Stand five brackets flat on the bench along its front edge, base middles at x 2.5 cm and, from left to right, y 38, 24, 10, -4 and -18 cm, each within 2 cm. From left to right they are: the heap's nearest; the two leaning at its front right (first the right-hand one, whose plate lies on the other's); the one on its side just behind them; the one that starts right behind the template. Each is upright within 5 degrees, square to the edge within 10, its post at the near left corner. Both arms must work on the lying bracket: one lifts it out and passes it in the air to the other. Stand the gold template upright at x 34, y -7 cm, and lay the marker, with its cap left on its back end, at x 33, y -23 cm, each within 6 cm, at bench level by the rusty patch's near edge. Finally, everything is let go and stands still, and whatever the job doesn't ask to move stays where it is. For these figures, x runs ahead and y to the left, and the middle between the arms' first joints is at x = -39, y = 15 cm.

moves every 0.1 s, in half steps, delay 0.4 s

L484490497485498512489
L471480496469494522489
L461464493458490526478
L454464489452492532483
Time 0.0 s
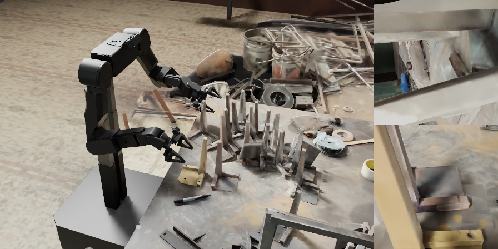C534 R501774594587537469466502406099e388785625 L539773700588535468467594512099e460766783

L460460495451490528473
L463462498453490528482
L461468497454490531492
L460466495454490531500
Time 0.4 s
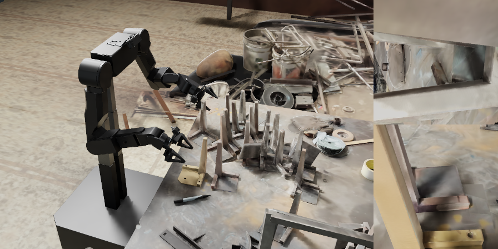C534 R501774594587537469466502406099e388785625 L533770698582543462450586490074e455769780

L463466496453488529500
L461468497453490529500
L458470496454490531500
L459468498458490530500
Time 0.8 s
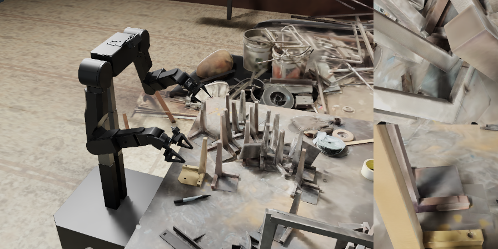C534 R501774594587537469466502406099e388785625 L525764697573547451433562459051e446774775

L462470494462492524500
L466472495467494520500
L475482496478496516500
L485486499486498509500
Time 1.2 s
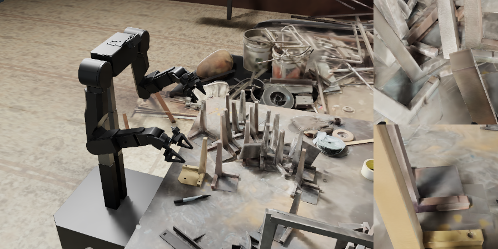C534 R501774594587537469466502406099e388785625 L517758696566545440426526438051e437778770

L491490499492500503500
L496498501
hold
hold
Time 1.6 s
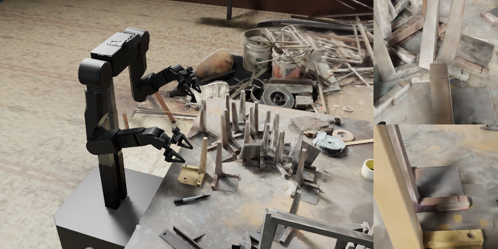C534 R501774594587537469466502406099e388785625 L511754695562542434426503432051e431781765

hold
L512526481499498503500
L526552461
L532580442496504508500
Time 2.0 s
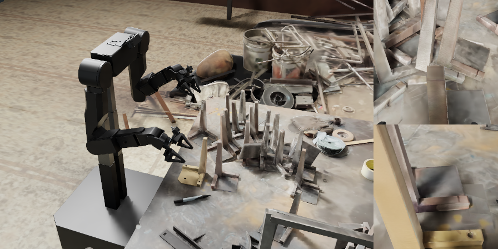C534 R501774594587537469466502406099e388785625 L511753695562541433426501432051e431781764

L535588439497504510500
L538572446499502509500
L536552447498504505500
L530528460
L521520469
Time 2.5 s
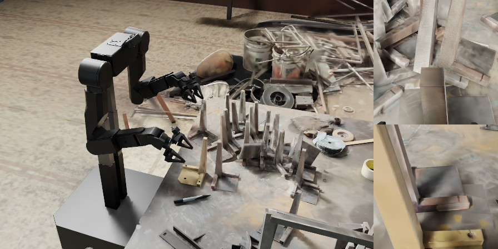C534 R501774594587537469466502406099e388785625 L516762689564539434428501431051e430783759

L510508480
L505502485
L503498490500502500460
L503498490500502500460
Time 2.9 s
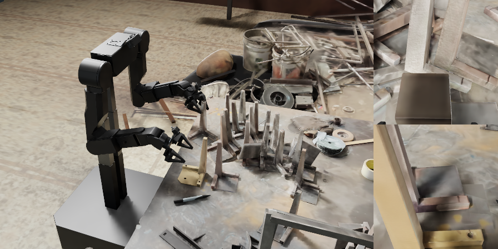C534 R501774594587537469466502406099e388785625 L522772681562541433427499431051e433784754

L503496490500502500463
L503496490500502500479
L502498493500502500479
L501498496500500500478
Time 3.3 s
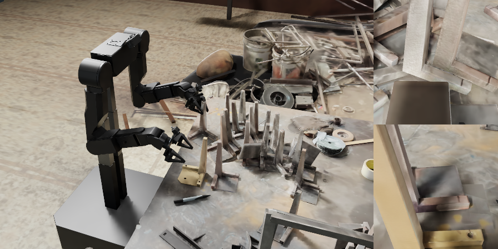C534 R501774594587537469466502406099e388785625 L522773680562541433427498431029e434784753

L501478497
L501458497
L500446500
L499434498495502493490
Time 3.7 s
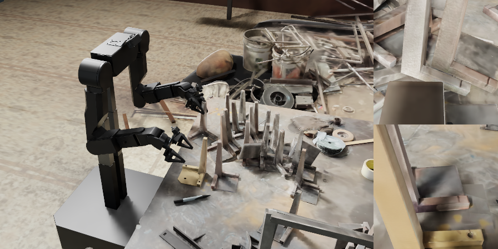C534 R501774594587537469466502406099e388785625 L523772679562541433427498432022e435784753

L503430497494502489490
L506434498493500487490
L502454499495500491490
L500468500495500493490
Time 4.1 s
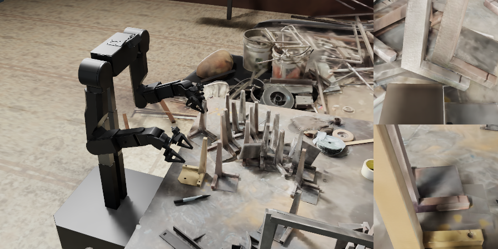C534 R501774594587537469466502406099e388785625 L522771680559547434427497432022e437784751

L500470500495500493490
L500470500495500491490
L500468500495500491490
L500470500495500493490
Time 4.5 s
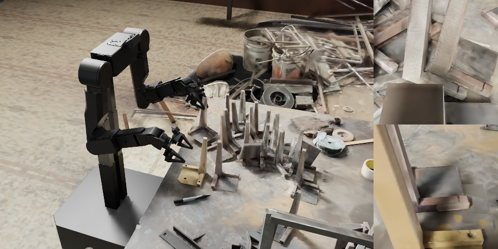C534 R501774594587537469466502406099e388785625 L523766679560545434427498432022e439784750

L501478502496500495490
L503486501
L503492501
L503496501
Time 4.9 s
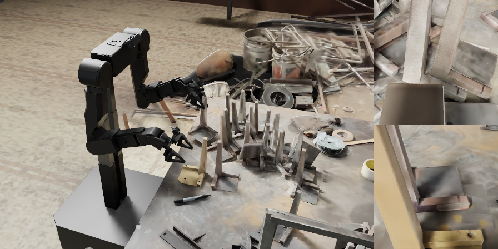C534 R501774594587537469466502406099e388785625 L523764679561544434427498432022e440784750

L503496501
hold
hold
hold
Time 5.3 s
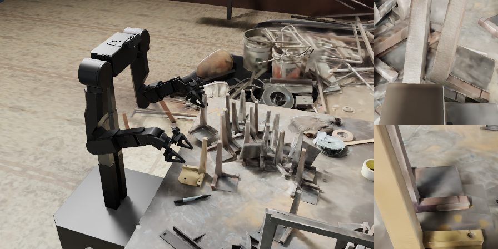C534 R501774594587537469466502406099e388785625 L523762679561542433426498432022e440784750

L499500539500486500490
L498502577500472500490
L490510610504462499490
L482520617505458502490
L486514609503462503490
L492504596500468500490
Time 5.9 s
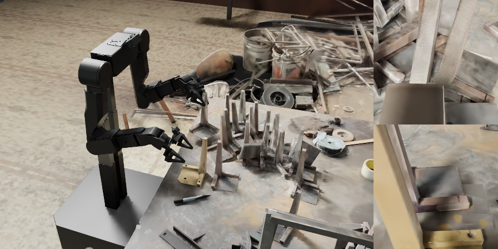C534 R501774594587537469466502406099e388785625 L524760683566540436431498428022e438784751

L500504577501472497490
L502514565503474501490
L500530536501486504490
L499540520503494503490
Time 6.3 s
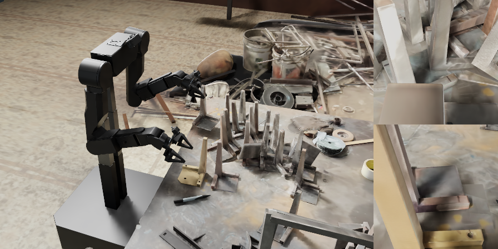C534 R501774594587537469466502406099e388785625 L523762706581541457453499411022e424784755

L495554510505496507490
L494558508503498508490
L492552503501500508490
L493550505503500508490
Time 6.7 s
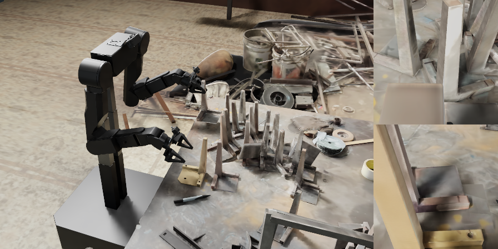C534 R501774594587537469466502406099e388785625 L524762716587538469466500406022e419783755

L494536502502500506540
L492528503503500508540
L492524503505500507536
L493530505505498507515
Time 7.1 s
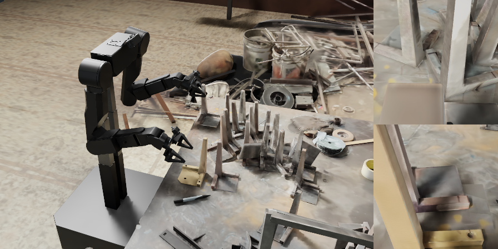C534 R501774594587537469466502406099e388785625 L525768717587539470468500405022e416783755

L492530503503498509500
L492532501503500509500
L496526501502500506500
L494522502502500506500
